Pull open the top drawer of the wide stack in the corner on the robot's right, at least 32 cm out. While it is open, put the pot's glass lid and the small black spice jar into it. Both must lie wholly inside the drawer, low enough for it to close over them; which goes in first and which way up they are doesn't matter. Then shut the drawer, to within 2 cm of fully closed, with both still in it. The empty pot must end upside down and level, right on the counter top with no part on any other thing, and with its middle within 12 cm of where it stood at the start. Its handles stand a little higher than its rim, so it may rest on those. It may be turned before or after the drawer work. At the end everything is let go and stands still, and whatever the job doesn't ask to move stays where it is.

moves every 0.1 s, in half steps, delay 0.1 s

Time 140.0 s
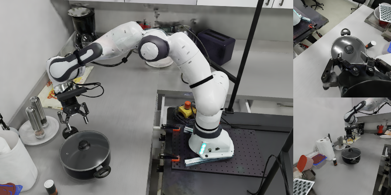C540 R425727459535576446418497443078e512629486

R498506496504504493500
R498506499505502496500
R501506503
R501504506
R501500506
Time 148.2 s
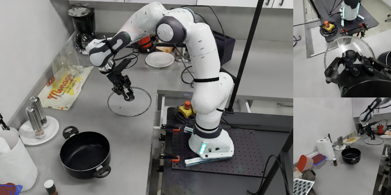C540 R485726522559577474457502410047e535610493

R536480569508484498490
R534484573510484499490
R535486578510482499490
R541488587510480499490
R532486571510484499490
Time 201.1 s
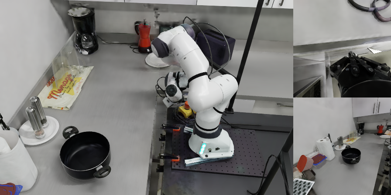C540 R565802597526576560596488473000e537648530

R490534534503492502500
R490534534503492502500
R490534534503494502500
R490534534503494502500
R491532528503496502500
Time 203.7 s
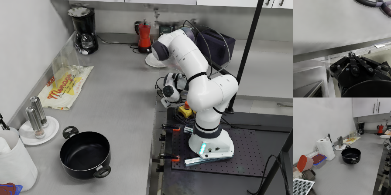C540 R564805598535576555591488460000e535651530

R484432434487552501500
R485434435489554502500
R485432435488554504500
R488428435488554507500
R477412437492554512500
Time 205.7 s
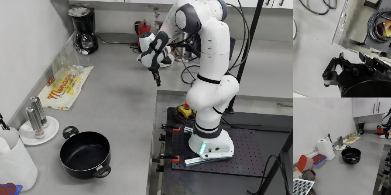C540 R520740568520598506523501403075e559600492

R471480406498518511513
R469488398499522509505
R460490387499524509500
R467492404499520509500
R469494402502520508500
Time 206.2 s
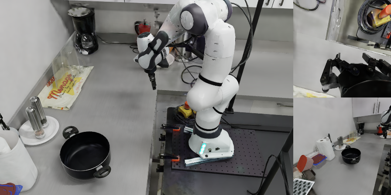C540 R513738554516599504515501401088e562597484

R471498399502524508500
R466500389503526509500
R471500406502522508500
R469500405502520511500
R467502404502522511500
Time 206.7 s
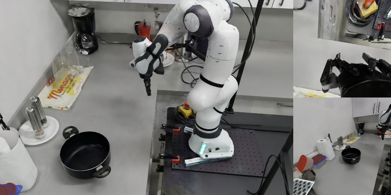C540 R508737541515599502505502400088e563595479

R464504395502526511500
R473502410503522509500
R471502409503522509500
R471502406503524509500
R467502397502526511500
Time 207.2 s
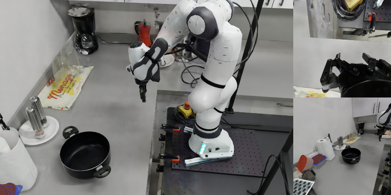C540 R501738527513599502494503400088e563594474

R476502412502520511500
R476502412503520509500
R476502410503524509500
R471502399502526511500
R478502414503522509500
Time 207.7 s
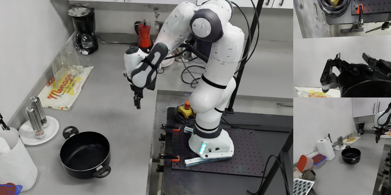C540 R494739513510599502484504401088e563594470

R478502414503522509500
R477502411503524509500
R471504402502526511500
R480504417501522510500
R481504416502522508500
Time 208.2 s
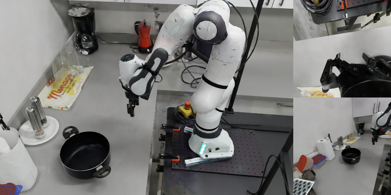C540 R488739499507600503474505404088e563594467

R480504415502524508500
R475504404502526508500
R481504420502520508500
R479506416499522509500
R475508414499524509500
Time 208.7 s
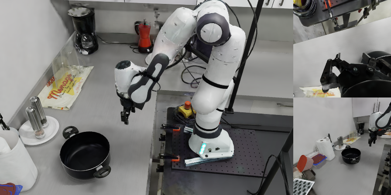C540 R483739486505600504465506407088e562594465

R472510405499526509500
R476512420498522506500
R473512417498522506500
R469512417500522507500
R464512406500524507500
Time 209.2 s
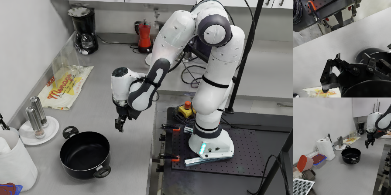C540 R477740472502600505454505411088e560594463

R473512422498520506500
R472514419498520506500
R469514417498522506500
R464514406500524507500
R472514419498520506500
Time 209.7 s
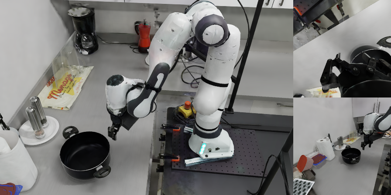C540 R471740459499600506445504417088e556595464

R471514416498520506500
R471514414497520505500
R466516406498522506500
R476516420498520503500
R476516417499520502500
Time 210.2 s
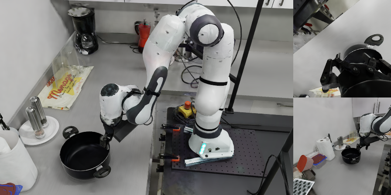C540 R464741445495600507437502422088e550597465

R475516414499522502500
R473516410500522500500
R482516426500520500500
R485516432501518498500
R487516443501518498500
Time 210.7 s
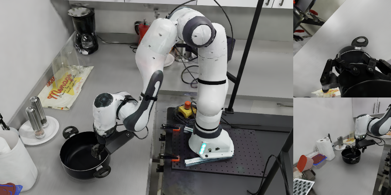C540 R458741431493600506430499429088e543600465

R489516447503516499500
R492516454503514499500
R496516459504512498500
R499516468502510497500
R503514473502510497500
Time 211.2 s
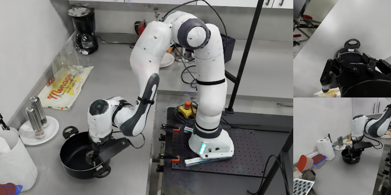C540 R455741423492600506426499433088e538602464

R504514476504510498500
R505514477504510498500
R505514474503508499500
R507514476503508499500
R509514482504506498500
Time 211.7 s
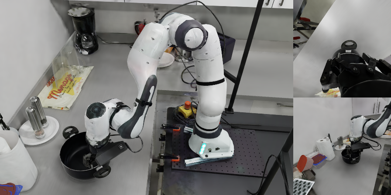C540 R453742420492599507424498435088e536603464

R510514488502506497500
R513514492502506497500
R514512493502506497500
R514512493504506498500
R515512491504504498500
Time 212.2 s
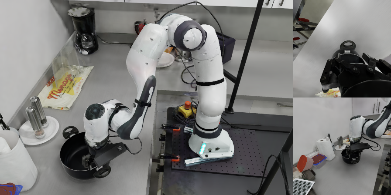C540 R453742420492599507423499436088e535604463

R513510492
R509506494
R504504501
hold
R499500504
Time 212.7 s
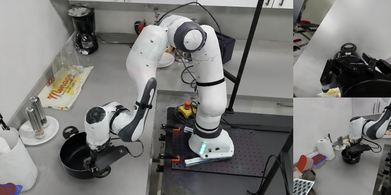C540 R454743418493599508422500437088e534604462

hold
hold
hold
R503518499
R506538502
R506554502498498499500
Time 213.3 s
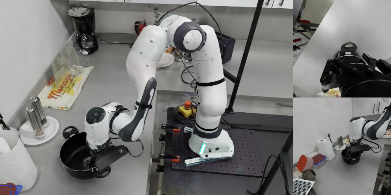C540 R454745419493599510422501437088e533605462

R504562498
R497564493494498501500
R493560493493500503500
R491542489493500503500
R489536488493500503500
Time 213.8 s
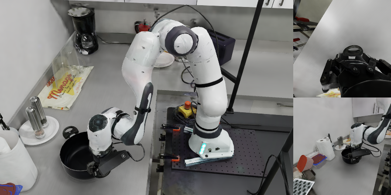C540 R456755421494599510423502436088e527609463

R491530489
R492532490
R496534492
R496526492
R494524491
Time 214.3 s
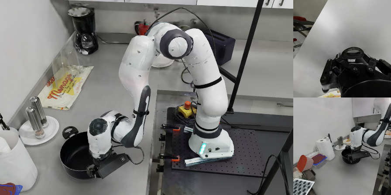C540 R455760421494599510423502436088e524612462

R494520491
R492520490
R493520488495500504500
R493514488493500503500
R493508488493500503500
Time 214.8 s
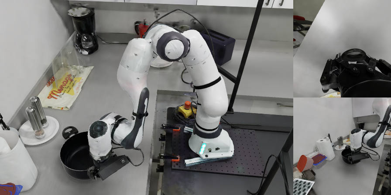C540 R455763421494599510423502436088e522613462

R493504488493500503500
R493502488495500504500
R493502488495500504500
R497502491
R499502494
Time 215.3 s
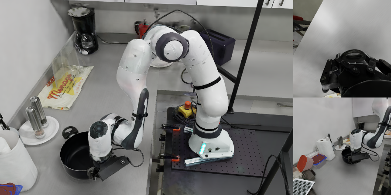C540 R454763420493599509423500436088e521614462

hold
hold
hold
hold
R500500500500500500460
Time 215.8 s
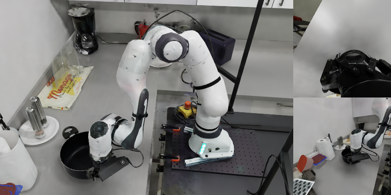C540 R454764420493599508423500436088e521614462

R502500501500500500460
R502500501500500500460
R502500501501500498460
R502500501501500498460
R502500501501500498460
